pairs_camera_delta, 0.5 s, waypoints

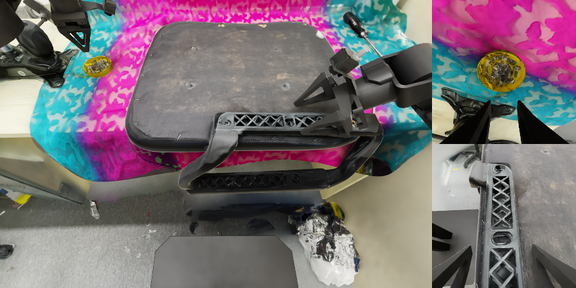R 177 -56 388, -76 30 58, 4 -86 50, 69. L -359 -271 522, -15 52 84, 41 81 -42, 30. Base. Camera 399, -1 -51 -86

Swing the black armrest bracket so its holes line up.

R: position x=+7 y=+12 z=+1 rotation rx=-1.2 ry=+0.5 rz=+0.1 grip=+1 | L: position x=+0 y=+0 z=+0 rotation rx=-0.1 ry=-0.1 rz=+0.1 grip=-1 | base forward=+4 left=+2 turn_left=+0.0
